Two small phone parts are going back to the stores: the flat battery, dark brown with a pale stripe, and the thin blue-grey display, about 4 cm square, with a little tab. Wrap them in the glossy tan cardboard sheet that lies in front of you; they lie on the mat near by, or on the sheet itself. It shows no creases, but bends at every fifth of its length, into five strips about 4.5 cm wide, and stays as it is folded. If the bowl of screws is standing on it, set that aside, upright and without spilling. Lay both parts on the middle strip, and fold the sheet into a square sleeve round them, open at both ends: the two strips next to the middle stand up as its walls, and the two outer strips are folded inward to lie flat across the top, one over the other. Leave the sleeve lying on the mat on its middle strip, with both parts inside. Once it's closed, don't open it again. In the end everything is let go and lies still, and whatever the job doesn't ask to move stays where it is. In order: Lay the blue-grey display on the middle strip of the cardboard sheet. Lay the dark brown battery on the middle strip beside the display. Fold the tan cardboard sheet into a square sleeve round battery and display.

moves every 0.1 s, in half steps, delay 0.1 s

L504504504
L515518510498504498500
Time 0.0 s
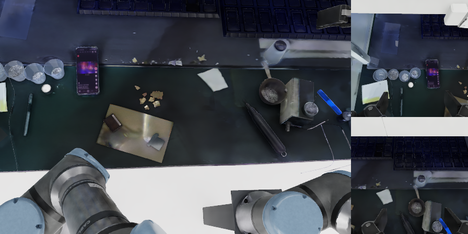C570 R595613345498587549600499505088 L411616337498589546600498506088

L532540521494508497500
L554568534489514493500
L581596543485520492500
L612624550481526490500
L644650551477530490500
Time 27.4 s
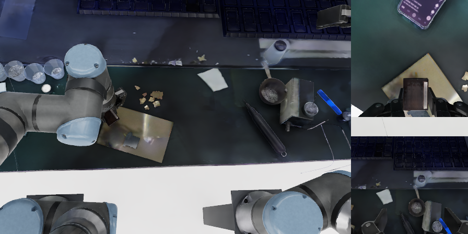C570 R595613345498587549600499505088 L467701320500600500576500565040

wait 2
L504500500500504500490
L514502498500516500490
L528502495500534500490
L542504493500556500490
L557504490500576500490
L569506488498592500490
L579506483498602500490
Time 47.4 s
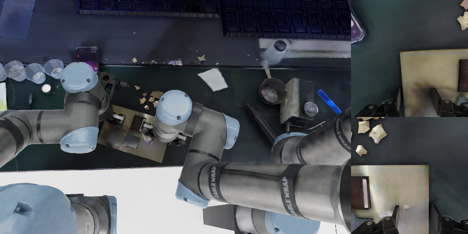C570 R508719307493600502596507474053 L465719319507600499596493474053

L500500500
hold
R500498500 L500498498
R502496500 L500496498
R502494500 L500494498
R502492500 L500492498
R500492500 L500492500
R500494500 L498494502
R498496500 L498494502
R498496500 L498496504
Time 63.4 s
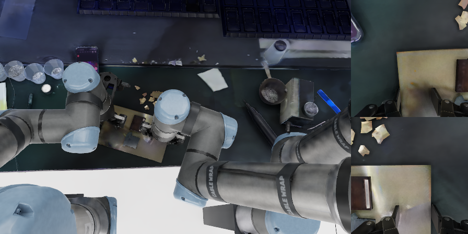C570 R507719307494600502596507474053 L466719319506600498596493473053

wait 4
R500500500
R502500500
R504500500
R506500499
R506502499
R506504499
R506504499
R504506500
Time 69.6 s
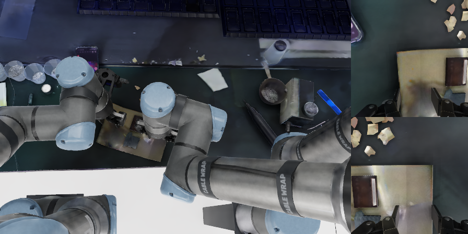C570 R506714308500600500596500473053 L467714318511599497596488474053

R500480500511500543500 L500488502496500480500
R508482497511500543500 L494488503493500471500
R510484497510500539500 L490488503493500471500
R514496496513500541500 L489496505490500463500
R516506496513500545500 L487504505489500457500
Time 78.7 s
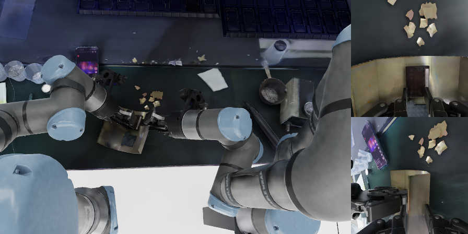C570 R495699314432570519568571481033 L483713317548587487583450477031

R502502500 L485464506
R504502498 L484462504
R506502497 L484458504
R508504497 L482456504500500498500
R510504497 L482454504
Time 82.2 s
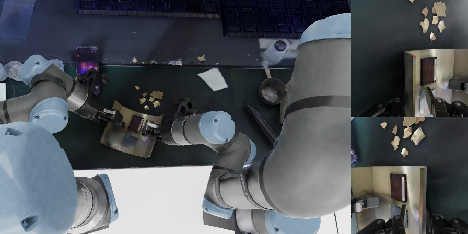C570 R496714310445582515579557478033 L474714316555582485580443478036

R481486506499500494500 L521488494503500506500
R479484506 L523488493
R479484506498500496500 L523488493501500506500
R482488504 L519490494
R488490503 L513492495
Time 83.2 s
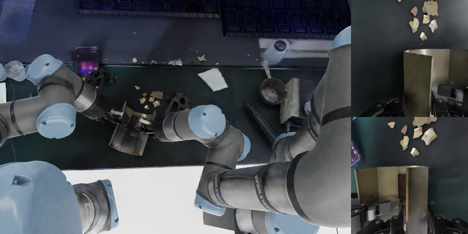C570 R492711311448584514581554477038 L479711315551585486582447478039

R533442490 L465442512
R547426487500500500496 L453426515500500500496
R555418486500500500495 L445416516502500500495
R545436489500500500482 L457432513502500500482
R533454492500500500482 L469450509500500498482
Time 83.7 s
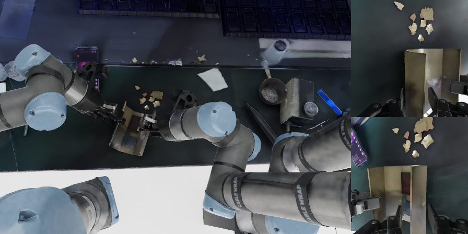C570 R497702310448584515581554477043 L474703316551585486582447478043

R521474494500500500472 L481470506500500498472
R514486496500500502475 L488482503500500498475
R508492497500500502468 L494490503500500498468
R504496500500500502475 L496494502500500498475
R502498500500500502480 L498496502500500498481
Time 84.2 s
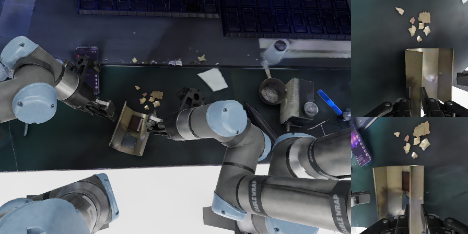C570 R500698309448584515581554477017 L471698317552584485581446478017

R502498500500500502487 L500498502500500498488
R502500500500500500493 L500498502500500500493
hold
hold
hold
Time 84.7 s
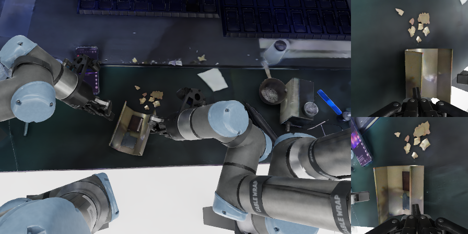C570 R500697309447583515580555477001 L471697317553584485581445478001

hold
hold
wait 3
R506504497 L500510498
R513510495 L500518496
R513518495 L502528496
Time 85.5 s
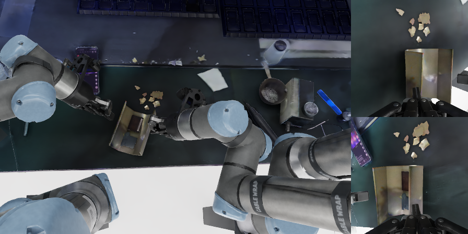C570 R500698309447584515581555477001 L471697318552584485581446478001

R513526495 L503536494
R510530495 L510530495
R506532497 L515524494
R504532498 L525516491
R502532498 L533510490
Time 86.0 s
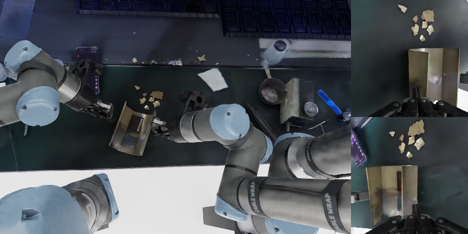C570 R502701309447584515581555478001 L471702317552584485581446478001

R502532498 L537512488
R502534498 L541516487
R502534498 L535518488
R502534500 L529518491
R502534500 L521514494
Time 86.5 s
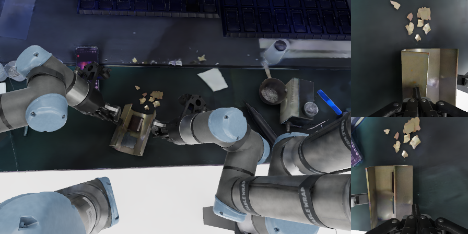C570 R502706308447584515581555478001 L476704315552584485581446478001

R502534500 L513510495
R502534500 L500504500
R502532500 L486500504
R502532498 L475502507
R502532498 L465506508
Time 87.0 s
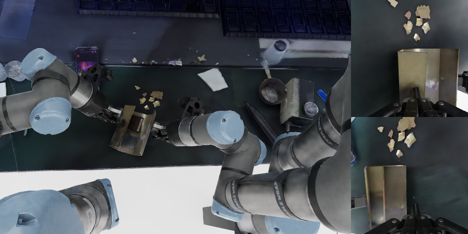C570 R502711308447584515581555478001 L478705315552584485581446478001

R502526498 L469506509
R500520500 L467510510
R496514500 L465514510500500496500
R496510500 L469514507
R490506501 L471522507
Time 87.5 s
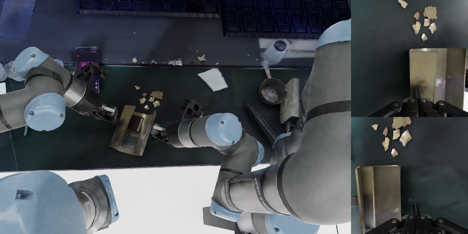C570 R502714308447584515581555478001 L473706316552584485581446478001

R486504504 L473528507500500496500
R486502504 L479526506
R488502503 L486532504
R490502503 L492536501
R492502501 L498536500
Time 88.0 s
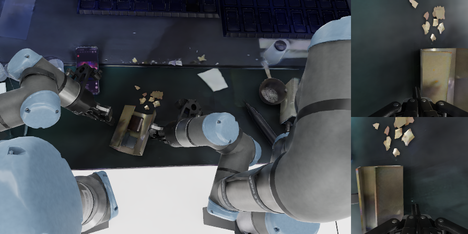C570 R500715309447584515581555478001 L469710317554583485580444478001

R494500501 L506530497
R494500501 L511524495
R494500501 L517516494
R496500500 L523510493
R488498503503500506500 L529504491497498490500
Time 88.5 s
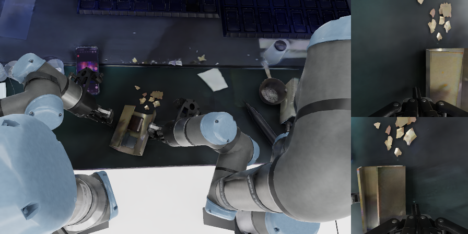C570 R499715309447584515581555478001 L470714317554583485580444478001

R480498504503500510500 L535498490494498481500
R475496507506500517500 L535496490493498475500
R471496507507500523500 L535496488493500471500
R471496507507500525500 L529496491493500477500
R473498507507500525500 L525496493496500484500
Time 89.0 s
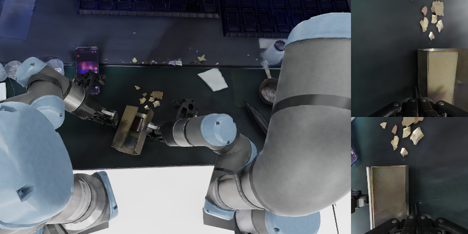C570 R496714310442580517577560479001 L475714316561577483575437480001

R475498507504500520500 L520496496497500490500
R478498504504500514500 L518496496
R482498504501500508500 L514498496
R484498504 L510498499
R490500503 L506498499
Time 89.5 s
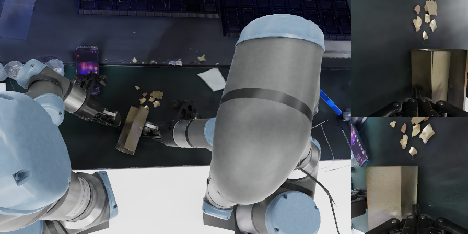C570 R492714311435574518571567480001 L477714315565574482571433481001

R494500501 L504498500
R504498500
R512496497 L500500500
R514488496499500494500 L500498500
R514480496497500492500 L500496500
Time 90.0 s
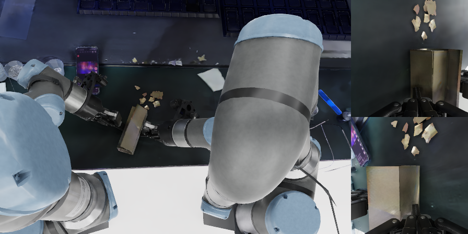C570 R492714311435573518571568480000 L478714315565574482571432481000

R512474497497500488500 L500496500
R510472497497500488500 L498494502
R508472497497500488500 L498494502
R506474497497500488500 L498494502
R506476497497500490500 L498494502
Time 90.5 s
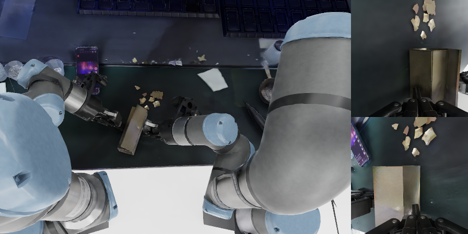C570 R493710311439577517574564479000 L478714315565573481571432481000

R502478498497500490500 L498494502
R500480498497500492500 L498494502
R498482500497500492500 L498496502
R498484500497500494500 L498496502
R498486500499500494500 L498496502
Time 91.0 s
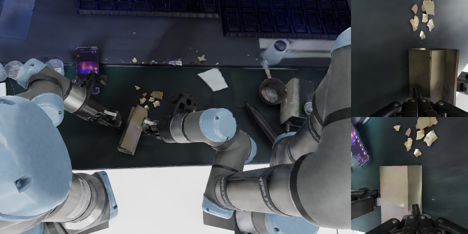C570 R494707311443580516577560478000 L478713315565573481571432481000

R498488500 L498496502
R498488500499500494500 L500496502
R498490500
R498490500
R498490500498500496500
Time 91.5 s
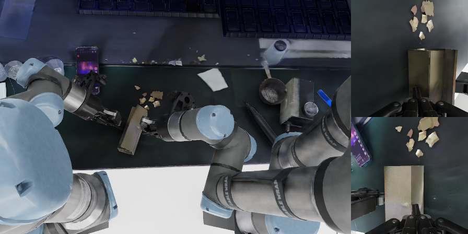C570 R493705311445582516579557478000 L478712315565574482571432481000

R498492500 L500498500
R498492500498500496500
R498492500
R498492500
R498492500500500496500
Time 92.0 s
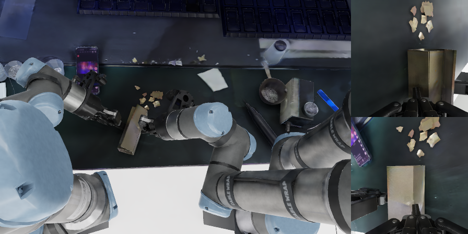C570 R493704311446583515580556478000 L478712315565574482571432481000

R500492500
R500492500 L500498500
R498492498500500496500
R498494498
R498496498
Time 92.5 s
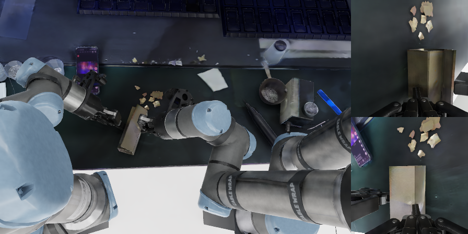C570 R493703311448584515581554478000 L478712315565573482571432481000

hold
hold
hold
hold
hold
